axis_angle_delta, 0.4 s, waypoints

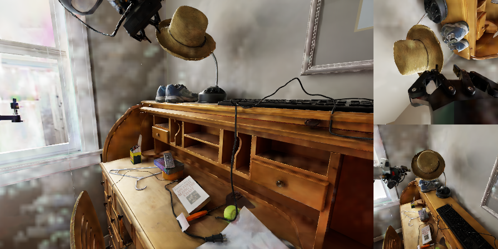R 702 -112 711, 91 31 -25, -40 64 -65, 48. Camera 239 -661 458, 77 61 -18, 62 -78 1

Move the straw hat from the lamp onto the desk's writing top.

position: 4.5 1.9 -0.9; rotation: -0.11 -0.45 -0.89 1.8; gripper: 4.4
